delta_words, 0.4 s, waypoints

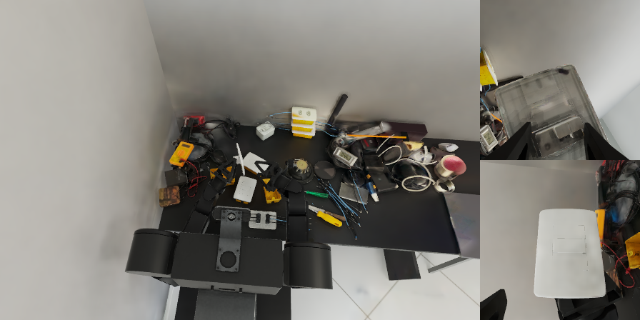R 80 979 576, -79 9 61, 14 99 4, 96. L -15 997 625, 58 -41 70, -13 -90 -42, 41. Camera 1221, 1 85 53, 100 -1 0

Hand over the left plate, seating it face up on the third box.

R left 63 down 10 away 50 tipnear 1 ccw 2 tipleft 1 open 1 L right 0 close 16
